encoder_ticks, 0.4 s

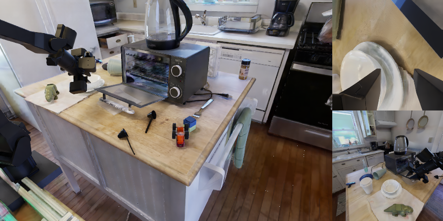R joints 19 85 56 -19 0 75, 380 131 109, 63 21 -75, -60 -48 -64, 29. Camera -83 -542 419, 71 44 -55, 51 -86 -2
2261,3019,2690,1827,2047,2904,29

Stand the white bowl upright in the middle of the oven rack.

2386,3165,2792,1808,2042,3071,30
